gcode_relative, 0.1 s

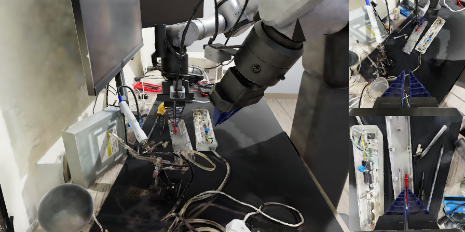R 406 -42 21, -4 26 -96, 99 15 0, 6. L 288 220 161, 37 -44 -82, -77 -64 0, 13. Camera 337 750 406, 8 -91 -41, -100 -9 -1

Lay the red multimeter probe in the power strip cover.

T1 G91 G1 X0.3 Y-0.1 Z0.3 A0.0 B0.0 C0.0 S0.0
T2 G91 G1 X0.0 Y0.0 Z0.0 A0.0 B0.0 C0.0 S13.2
